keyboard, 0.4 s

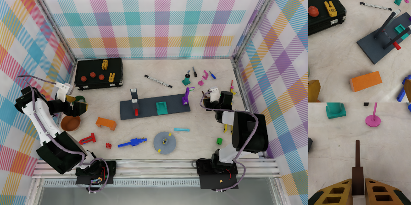R 304 909 542, -20 60 77, 96 -2 27, 11. L -359 720 418, 53 64 55, 83 -26 -50, 93. Camera 960, -1 87 50, 100 1 0

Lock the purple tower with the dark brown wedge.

R> a15 r13 s49 i2 e5 l3 x11
